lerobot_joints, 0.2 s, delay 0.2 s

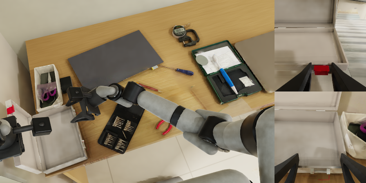R joints -13 2 -43 -78 -10 7 -55, 412 215 50, -11 88 -46, 99 13 2, 65. L joints -100 83 -112 -117 7 28 -56, 275 348 194, -1 10 -100, -99 -11 -1, 30. Camera 27 74 851, 45 -12 -88, -25 -97 0
{"right_j1.pos": -13.4, "right_j2.pos": 2.3, "right_j3.pos": -42.8, "right_j4.pos": -77.5, "right_j5.pos": -10.3, "right_j6.pos": 7.2, "right_j7.pos": -55.0, "right_grip.pos": 72, "left_j1.pos": -99.6, "left_j2.pos": 83.4, "left_j3.pos": -111.6, "left_j4.pos": -117.0, "left_j5.pos": 7.0, "left_j6.pos": 28.2, "left_j7.pos": -55.6, "left_grip.pos": 33}

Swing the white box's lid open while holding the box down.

{"right_j1.pos": -13.4, "right_j2.pos": 2.9, "right_j3.pos": -43.0, "right_j4.pos": -76.6, "right_j5.pos": -11.0, "right_j6.pos": 7.5, "right_j7.pos": -55.0, "right_grip.pos": 72, "left_j1.pos": -99.5, "left_j2.pos": 83.5, "left_j3.pos": -111.6, "left_j4.pos": -116.7, "left_j5.pos": 6.6, "left_j6.pos": 28.3, "left_j7.pos": -55.8, "left_grip.pos": 27}
